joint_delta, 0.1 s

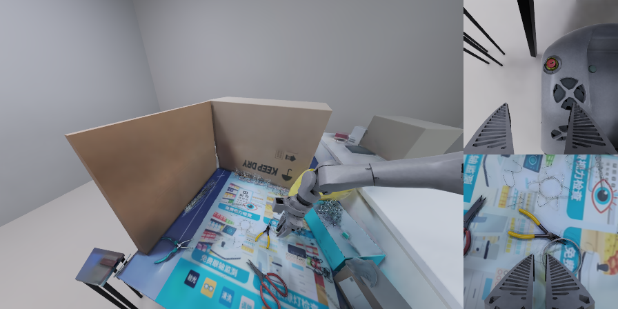R joints 46 -66 -125 -121 44 -46 29, 411 -212 29, 3 20 -98, 98 -19 -1, 23. L joints 106 3 -5 -97 -2 26 -5, 30 278 -290, 26 0 -97, 1 -100 1, 119. Base. Camera 47 23 667, 87 0 -49, 0 -100 1

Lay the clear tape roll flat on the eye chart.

R484509501514499509494501 B500500500
